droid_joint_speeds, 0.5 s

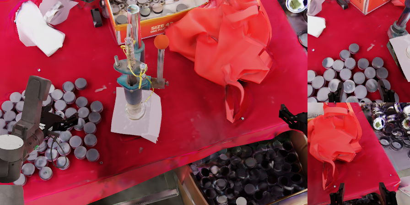R joints -8 13 1 -126 7 61 6, 464 -233 176, 80 12 -58, 15 -99 1, 70. L joints 13 25 -18 -107 -4 48 -37, 446 362 85, 70 -21 -68, -26 -96 3, 70. Camera 40 87 1072, 42 3 -91, 8 -100 0

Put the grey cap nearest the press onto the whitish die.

[0.00, 0.00, 0.00, 0.00, 0.00, 0.00, 0.00, 0.00, -0.13, -0.14, 0.32, 0.10, 0.12, -0.05, 0.22, 0.00]
